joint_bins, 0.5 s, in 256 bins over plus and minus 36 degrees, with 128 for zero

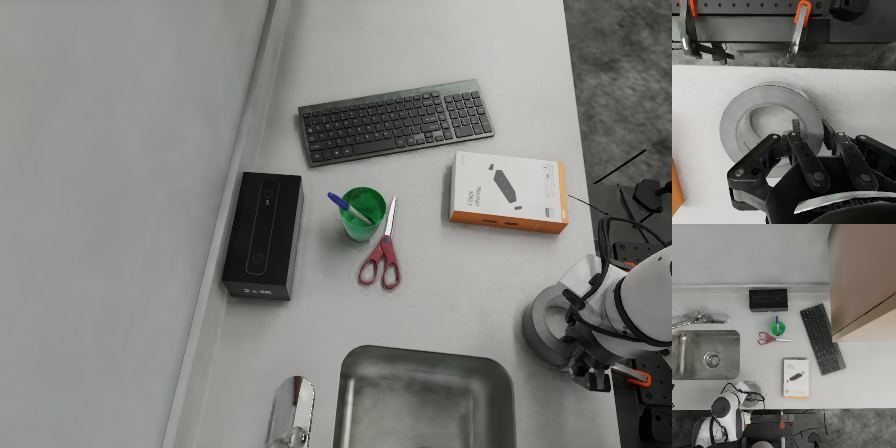R joints -5 -18 25 -167 14 151 7, 321 99 29, 0 0 -100, 0 100 0, 30. Camera 648 303 809, 5 -45 -89, -100 -9 -1

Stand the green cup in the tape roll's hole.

133 102 123 132 131 100 125 91
